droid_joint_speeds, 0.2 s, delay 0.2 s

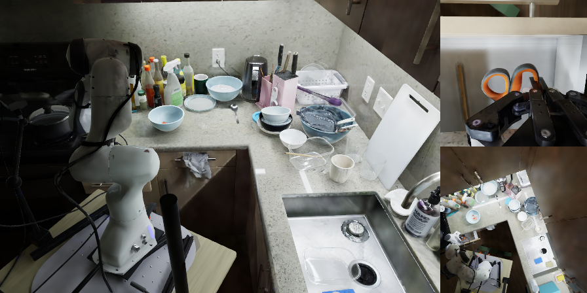R joints 28 31 23 -131 -12 153 32, 280 412 -41, -15 -1 -99, -48 87 7, 6. Camera -475 -581 919, 71 35 -61, 45 -89 0

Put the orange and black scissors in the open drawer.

[0.93, 0.27, -0.91, -0.06, -0.24, 0.79, 0.48, 1.00]
